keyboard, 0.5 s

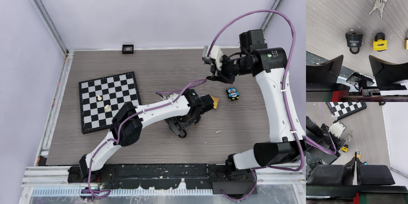R 209 634 465, -61 71 35, 26 -24 94, 5. L 113 878 370, -16 96 23, 80 -1 61, 82. Camera 953, -2 87 49, 100 3 0

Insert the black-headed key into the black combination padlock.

R> x5 L> f1 s1
